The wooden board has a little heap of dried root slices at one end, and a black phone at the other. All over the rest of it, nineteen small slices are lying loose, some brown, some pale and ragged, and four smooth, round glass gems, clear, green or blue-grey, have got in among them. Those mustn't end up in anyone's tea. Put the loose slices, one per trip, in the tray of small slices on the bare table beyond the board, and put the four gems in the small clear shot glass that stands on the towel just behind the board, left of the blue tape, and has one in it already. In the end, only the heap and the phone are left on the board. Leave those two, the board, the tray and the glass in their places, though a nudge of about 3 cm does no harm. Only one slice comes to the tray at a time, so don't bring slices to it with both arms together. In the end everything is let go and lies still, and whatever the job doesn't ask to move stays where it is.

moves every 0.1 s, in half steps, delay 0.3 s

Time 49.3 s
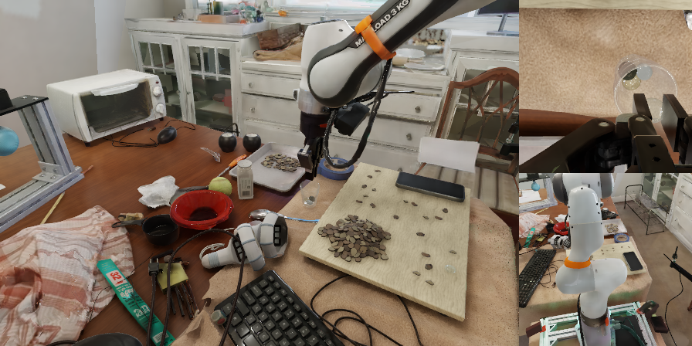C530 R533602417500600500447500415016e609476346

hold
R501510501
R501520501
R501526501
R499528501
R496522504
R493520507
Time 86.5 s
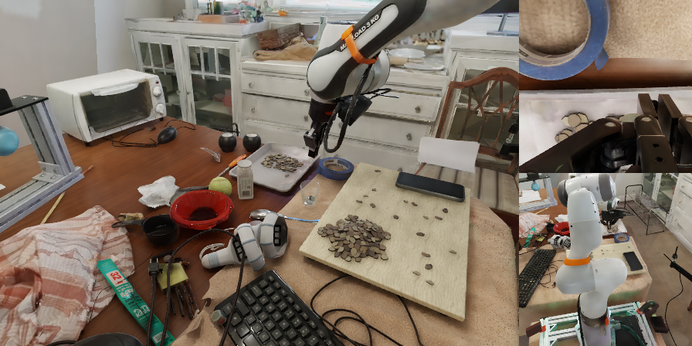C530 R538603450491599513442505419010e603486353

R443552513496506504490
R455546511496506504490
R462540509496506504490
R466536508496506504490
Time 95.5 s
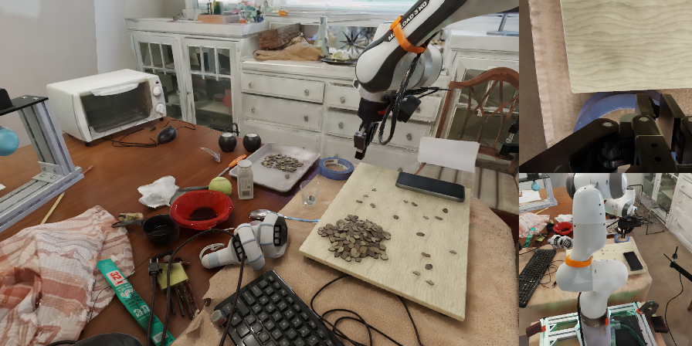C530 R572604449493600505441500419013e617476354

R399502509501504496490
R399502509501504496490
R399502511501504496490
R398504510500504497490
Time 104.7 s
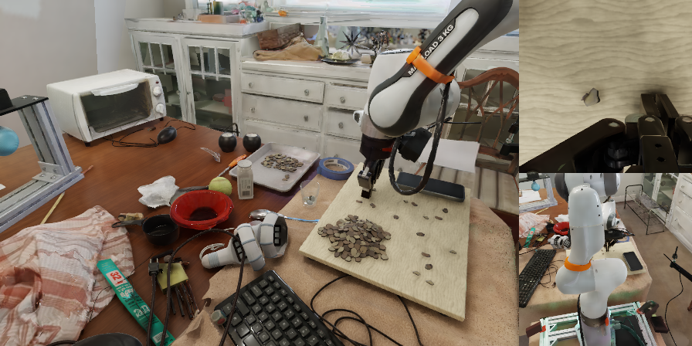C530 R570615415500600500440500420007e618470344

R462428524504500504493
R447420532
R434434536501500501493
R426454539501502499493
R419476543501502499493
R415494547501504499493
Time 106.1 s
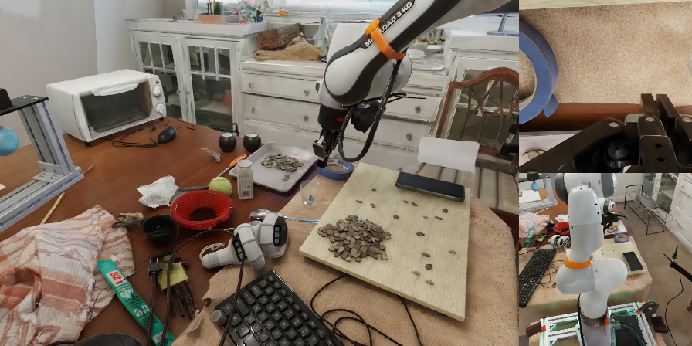C530 R541602433491599508442502419007e610476348

R419554551500504500493
R426562544
R443558533
R453556526497506497493
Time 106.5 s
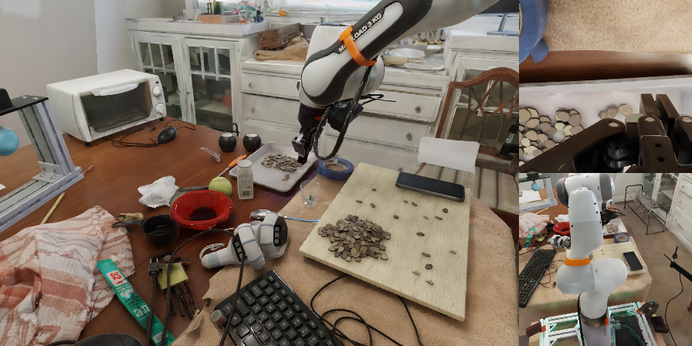C530 R529604440489599511441502419007e604485352

R463550519497506497493
R469544514497504497493
R473538510
R476532507
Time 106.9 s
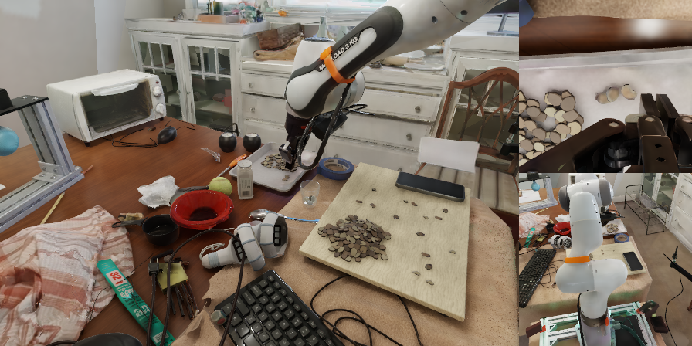C530 R522611445488599512441502419007e598494357

R479528507497504497493
R482524504497504497493
R483524503497504497493
R484524501497504497493
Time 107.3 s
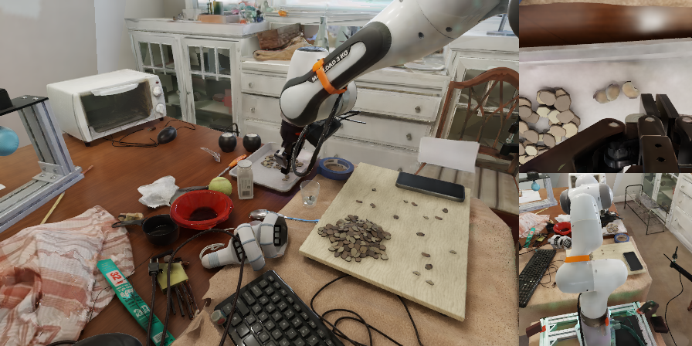C530 R519616447488599512441503419007e596499359

R486522500497504497493
R487518498497504497493
R489516497497504497493
R490512498497504497520
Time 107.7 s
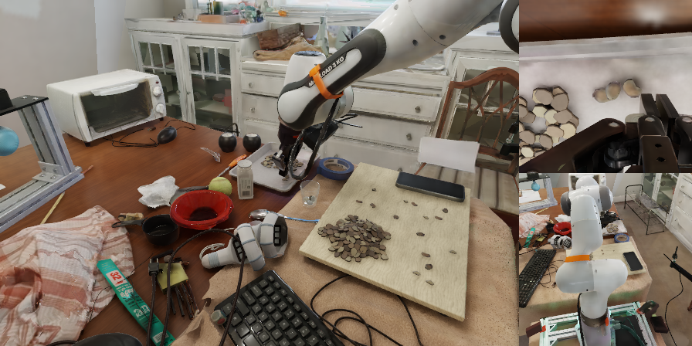C530 R518618448488599512441503419007e595501359

R492512497497504497520
R492510497497504497520
R493510496497504497511
R493508496497504497500
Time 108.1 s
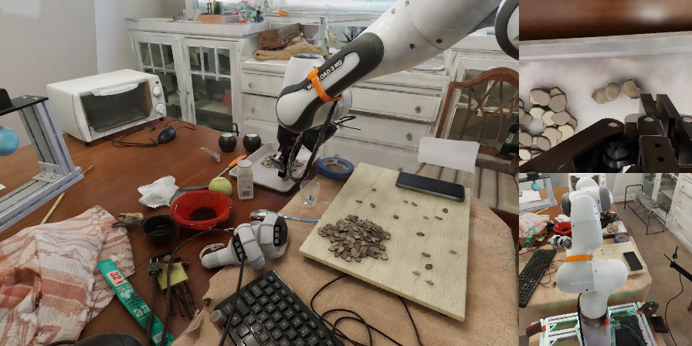C530 R518620448488599512441503419012e595503360

R493508496497504497500
R493508496496504496500
R496506496
R499504499
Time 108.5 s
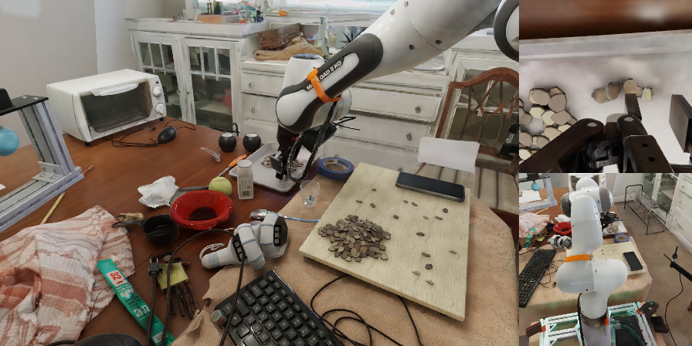C530 R517620449488599512441503419027e594503360

hold
hold
R504498501
R504496501
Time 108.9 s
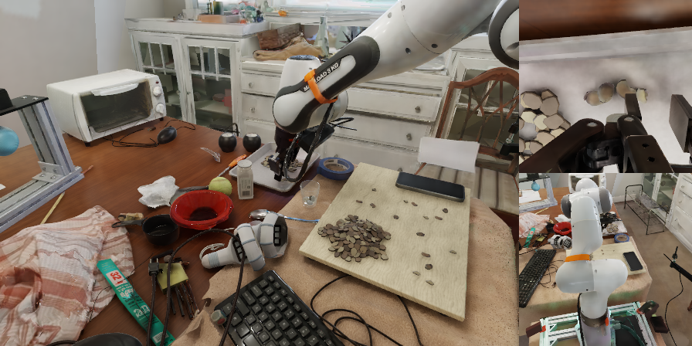C530 R516621448489599510440502420027e594505360

R504498501
R504498501
R503498500
hold
hold
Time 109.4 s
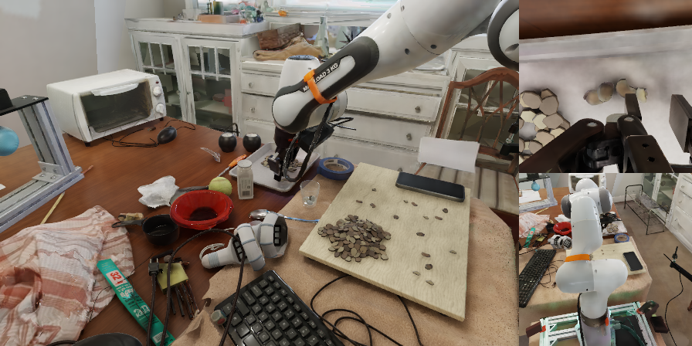C530 R516621448490599510440502420027e594505360

hold
R511472489
R523446480497500497500
R536424468
R549408455494500497500
R563412441493500496500
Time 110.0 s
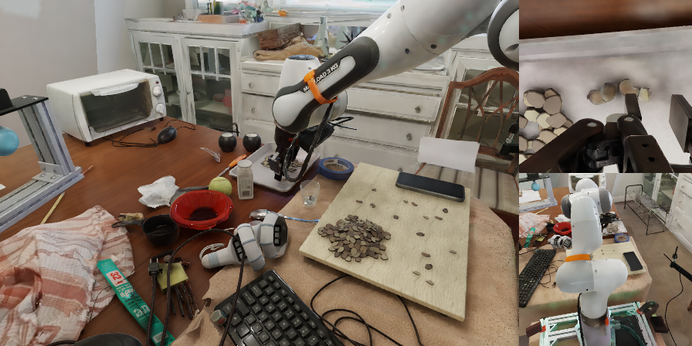C530 R517620448490599511440503420027e594504360

R576422429493500496500
R586446419493500496500
R592464413493500496500
R594478411493500496500
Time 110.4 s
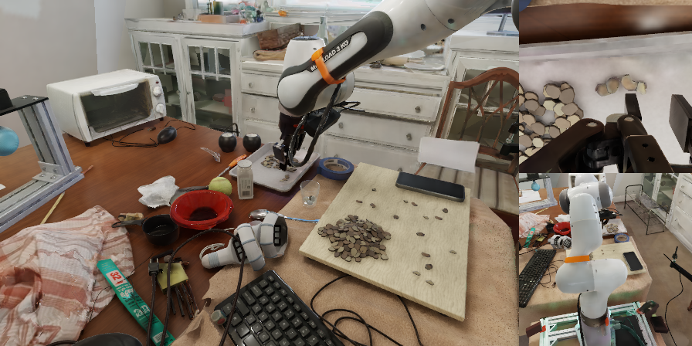C530 R521609446492599510440503420027e597496357

R594486411494500497500
R592490413496500499500
R589490416497498500500
R587490418499498501500
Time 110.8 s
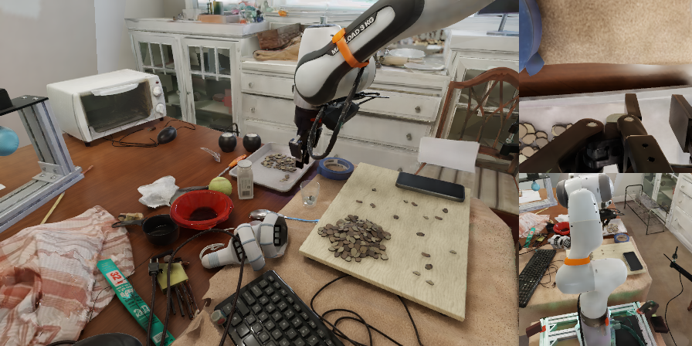C530 R532605437496600506439502420027e603485352

R584488418499498501500
R584486418
R583486419499498501500
R580494422
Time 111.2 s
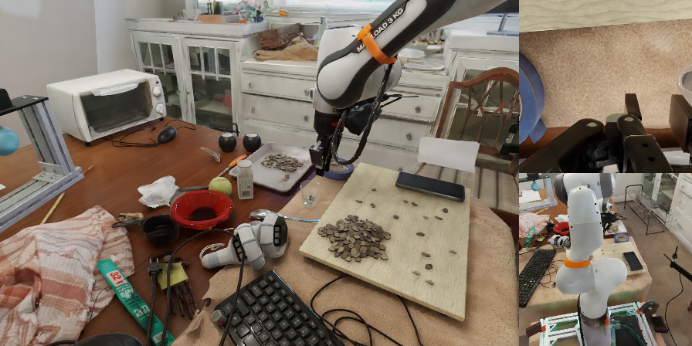C530 R545605427500600502439501421027e609477347

R573502429500498503500
R554504444
R537516458
R522522471503498506500
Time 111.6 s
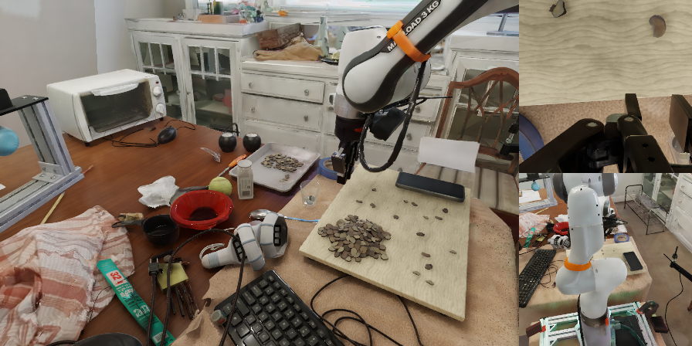C530 R556605417502600499439501420027e616471343

R513526479506498506500
R507526485504498507500
R502524487504498507500
R499522490504498507500
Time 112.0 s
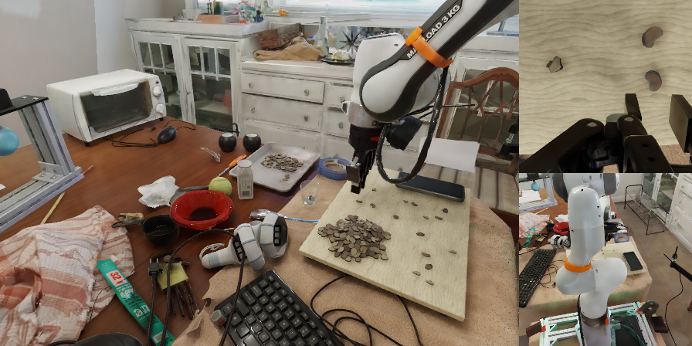C530 R563608411503600498439500421027e619468341

R494522491504498507500
R492518494504498507500
R490518496503498506500
R489520497501498507500
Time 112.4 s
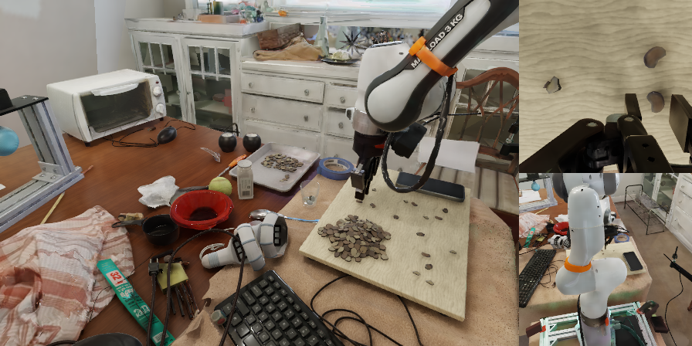C530 R565612410503600499439501421027e619468341

R489518497503498509500
R489514500503498509500
R489510500503498509500
R490506501503496509500
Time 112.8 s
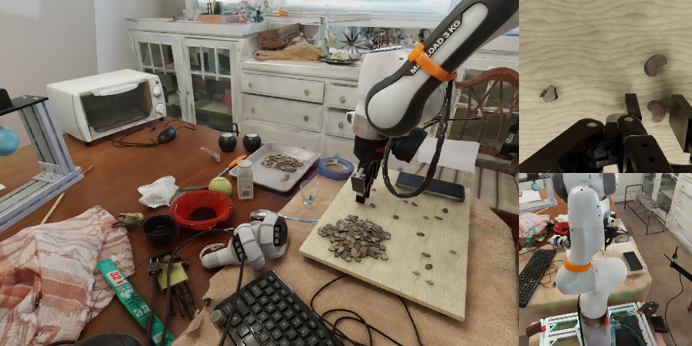C530 R566614409504600499439501421027e618469342

R490504501503496509500
R490504501503496509500
R494504500503498506500
hold
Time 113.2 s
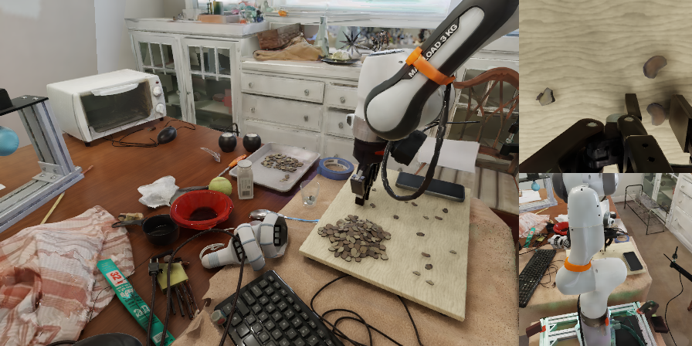C530 R566615409503600499439501421027e617470342

hold
hold
hold
hold
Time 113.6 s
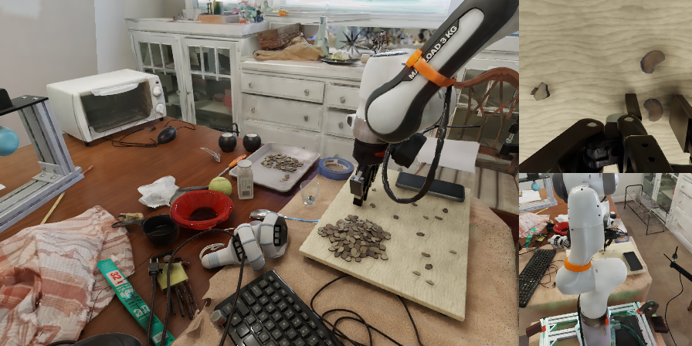C530 R565615409500600500440500420027e617470342

R500498500500500500473
R500500500500500500473
R500500500500500500475
R500500500499500499485
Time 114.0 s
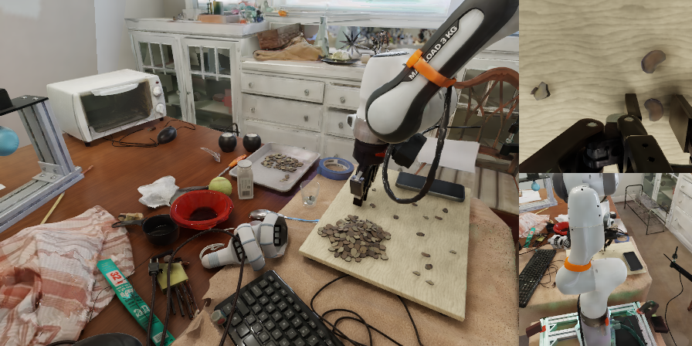C530 R564615409500600500440500420026e617470342

R500500500499500499489
R500500500499500499489
R491472506500500500489
R483444514501500501490
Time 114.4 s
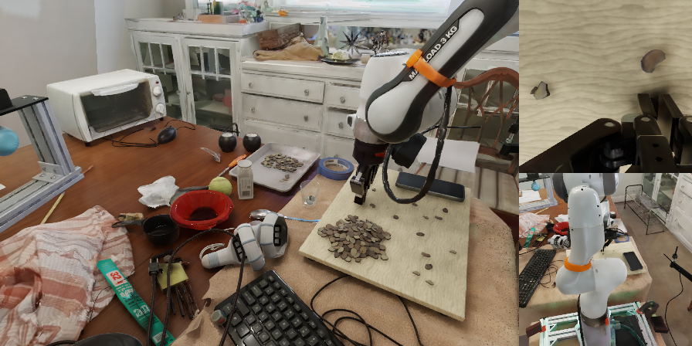C530 R564615409500600500440500420011e617469342

R466428528503500503490
R454418536503500503490
R444432546
R437452553503500500490
R433474560
R428492564503502497490
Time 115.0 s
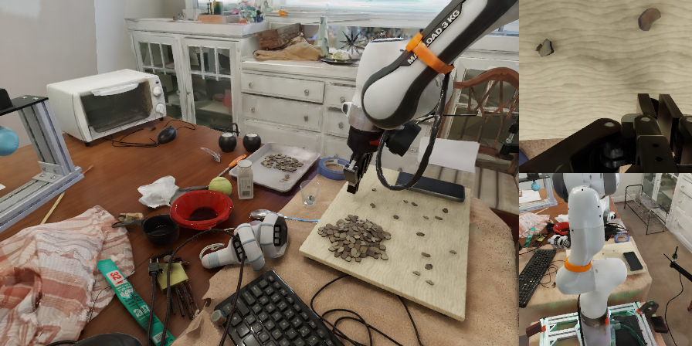C530 R559608413496600502440500420011e618469342

R423506567503502497490
R416512568501504499490
R413514565501504499490
R410512565500504500490
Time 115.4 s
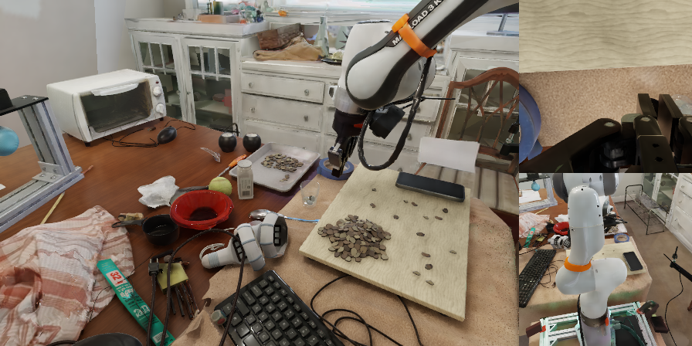C530 R549601421494600505441500419011e616470343

R407512563500504500490
R406512561500506500490
R407524560500506500490
R410536557501506501490
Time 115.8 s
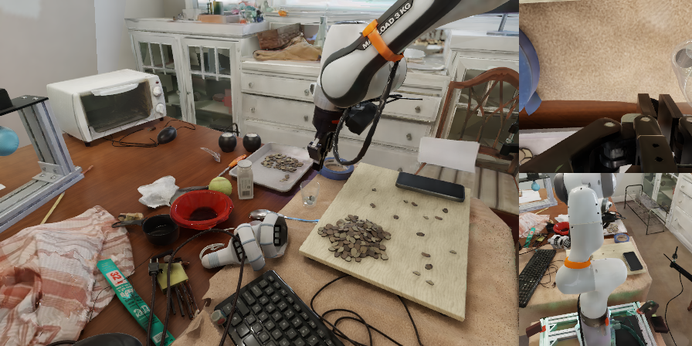C530 R538602430492599508442501419011e609477347

R420556550
R433564543501504499490
R446560533
R457554525
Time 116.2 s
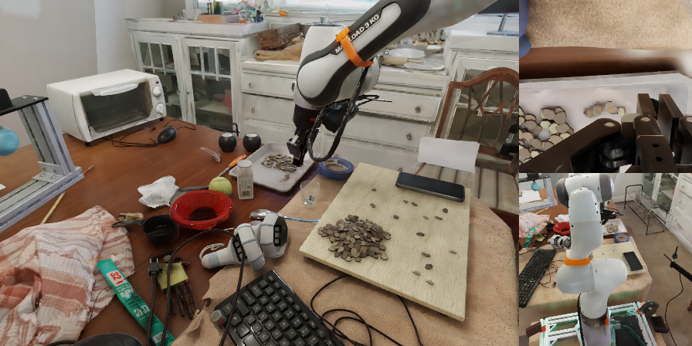C530 R526604438489599510441501419011e603485352

R463546519
R470538515
R474532511
R479528510
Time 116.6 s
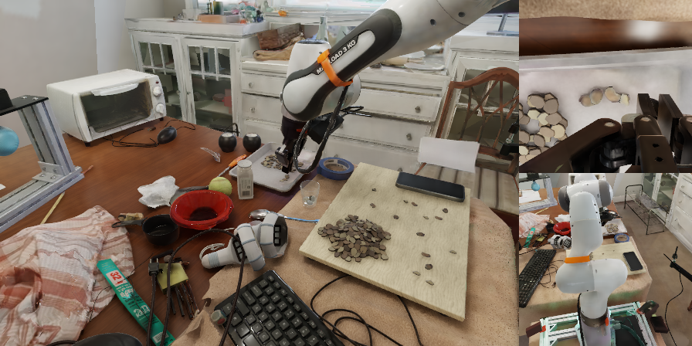C530 R520612442489599511442502419011e598494356

R480524508
R484518504
R484518501
R484518501497506500490
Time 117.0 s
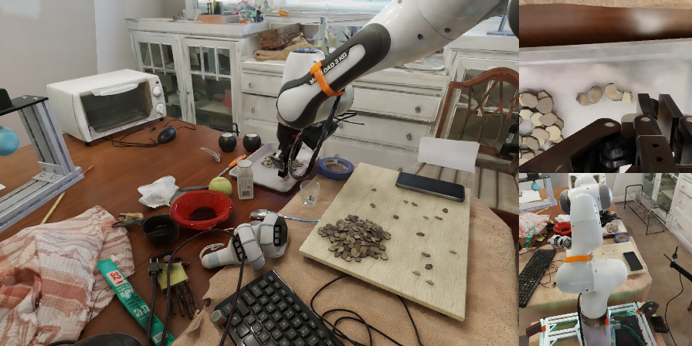C530 R517617444489599511442503419011e596499358

R486516500497506500490
R489514500
R489512500
R489510500499504499516
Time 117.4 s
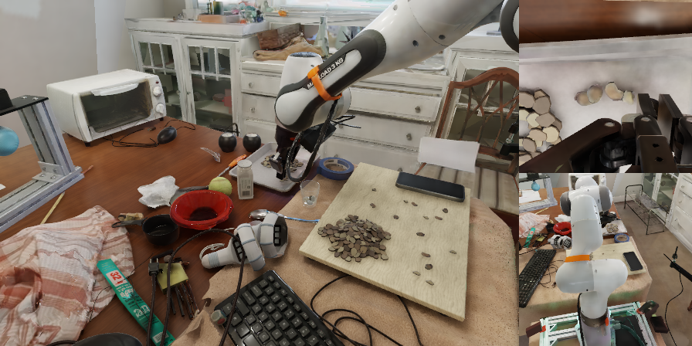C530 R516619445489599511441502419011e595501359

R487508498499504499516
R490506498499504499516
R490506498499504499508
R492506497
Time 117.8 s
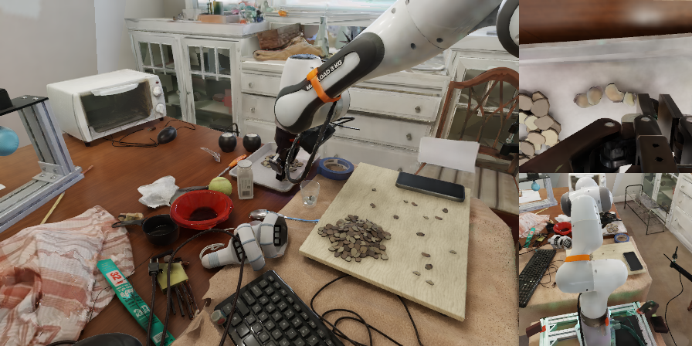C530 R516620445489599510441502419015e595502360

R492506497
R493506496
R497504497
hold
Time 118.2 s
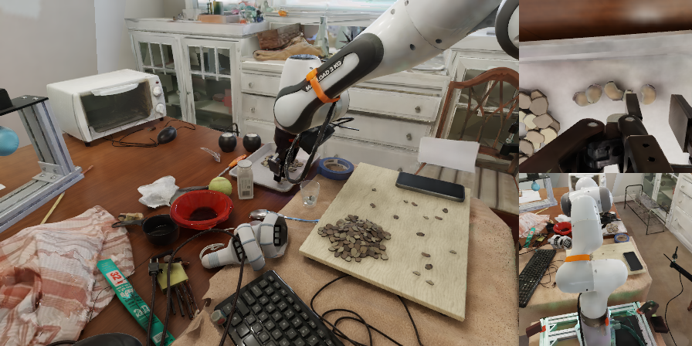C530 R516620446488599510441502419027e594503360

hold
hold
hold
hold
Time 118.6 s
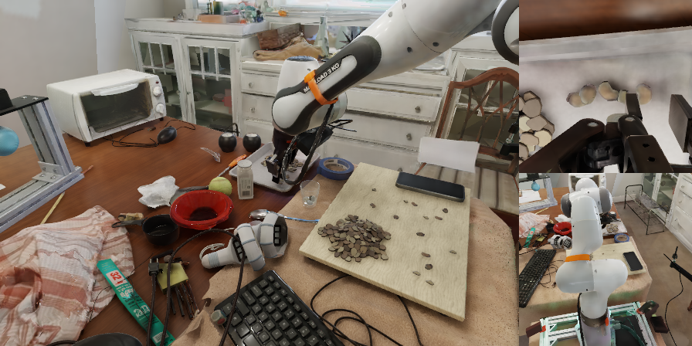C530 R515621445489599510440501420027e594504360

hold
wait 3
R516472496500500497500
R527446490
R541422482496500496500
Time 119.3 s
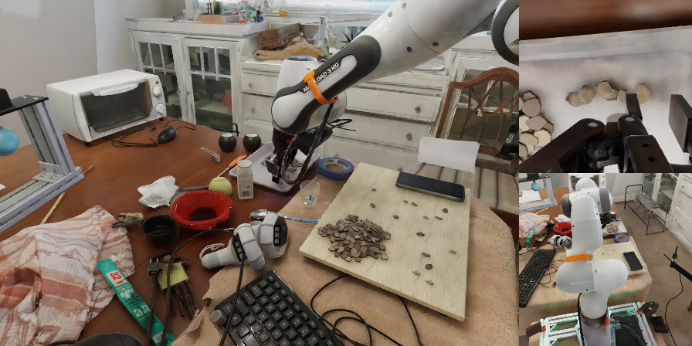C530 R515621445489599510440501420027e594504360

R554408472496500496500
R573410460494500494500
R585422453493500496500
R597444445493498496500
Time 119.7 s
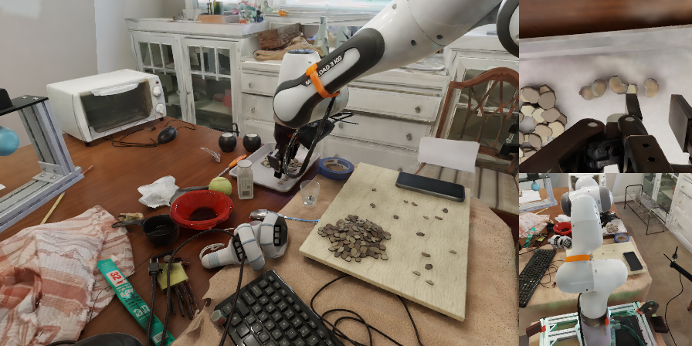C530 R517616446491599510440502420027e595501359

R605462442493498496500
R610478438494496497500
R610486438494494497500
R607488441496494499500
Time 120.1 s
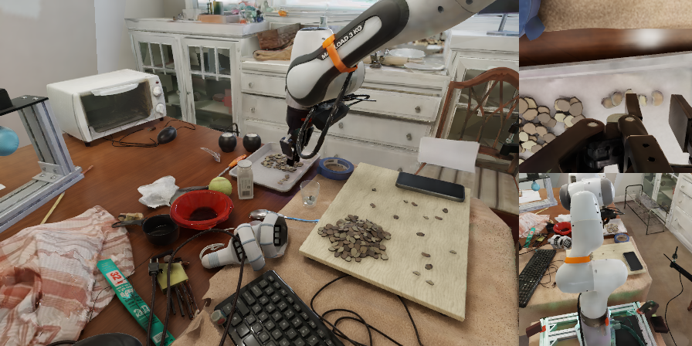C530 R527606444493599508438502421027e601490356

R605488445499494501500
R602488448499494501500
R601488449500494503500
R600486450500494503500
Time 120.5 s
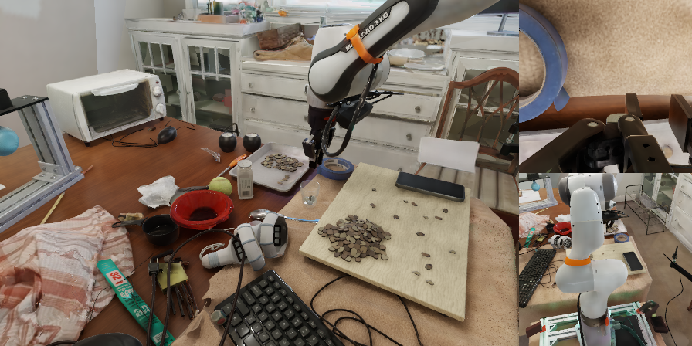C530 R542605437498600504438501422027e607482353

R600486450500492503500
R600486450500492503500
R598486452500494503500
R591498456500494503500
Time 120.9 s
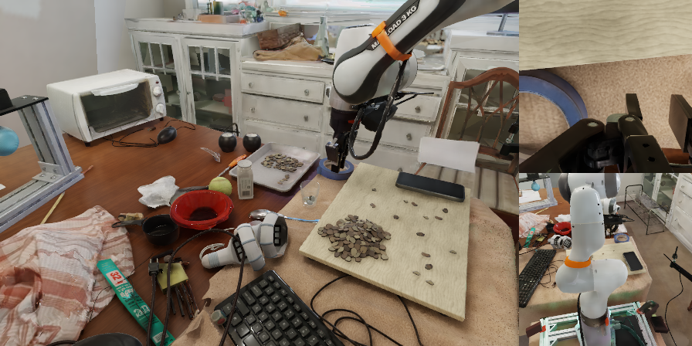C530 R556605432500600501437501422027e613475349

R577508461501494504500
R558514468501494504500
R538522476503492506500
R524524485504492507500
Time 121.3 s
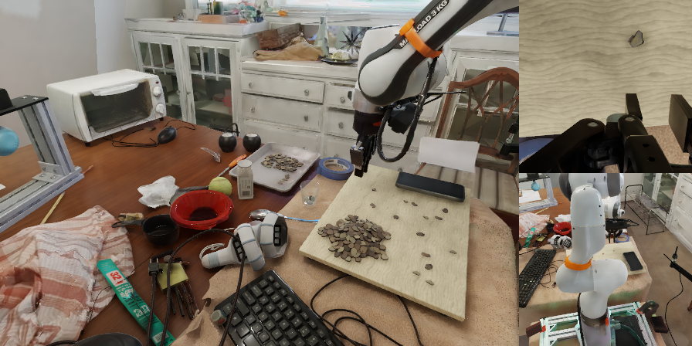C530 R570605427503600499437501422027e620470347

R513524490504494507500
R506522494504494507500
R501520499504496507500
R499522499504496507500
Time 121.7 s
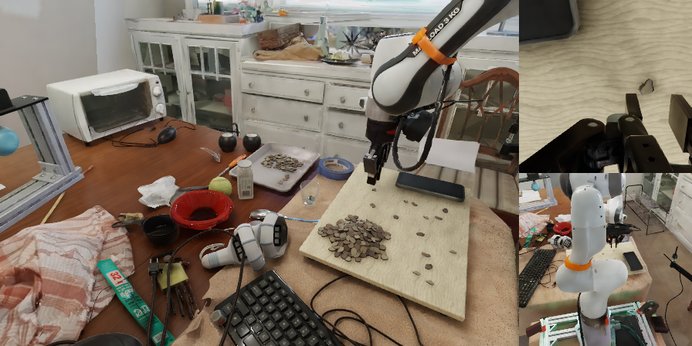C530 R577609423503600498438501421027e622469346

R497518500504496507500
R496520501503496509500
R494520503503496509500
R494518503503496509500
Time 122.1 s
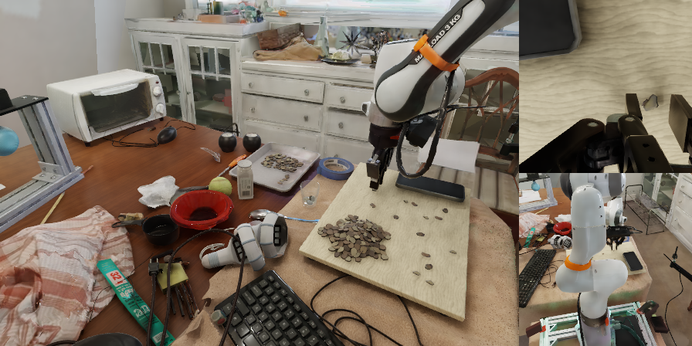C530 R579612422504600499438501421027e621469347

R493514504504496507500
R491508503504496507500
R491504503503496509500
R491502503503496509500
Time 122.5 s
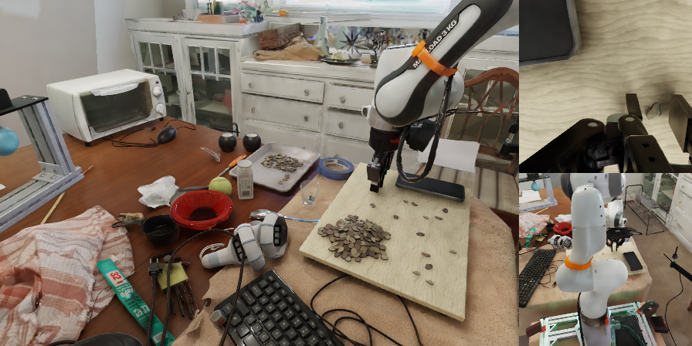C530 R579614422504600498438501421027e621470348

R491502503503496509500
R494502500503496506500
R497502500
hold
